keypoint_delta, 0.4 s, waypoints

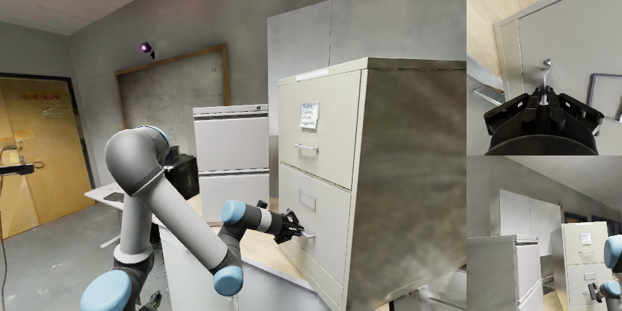R 214 452 668, 83 47 29, 44 -88 15, 11. Camera 678, -1 23 97, 100 5 0

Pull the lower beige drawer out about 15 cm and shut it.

R483501494504490503495510499
